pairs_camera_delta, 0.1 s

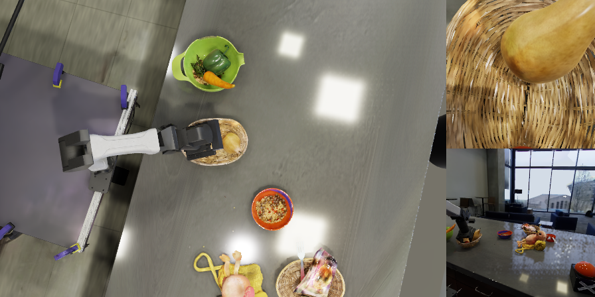R -87 -14 1412, 45 0 89, 18 98 -10, 58. Camera 1439, 0 -10 -100

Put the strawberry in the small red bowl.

position x=+0 y=+1 z=+4 rotation rx=-0.3 ry=-0.6 rz=+0.4 grip=-2
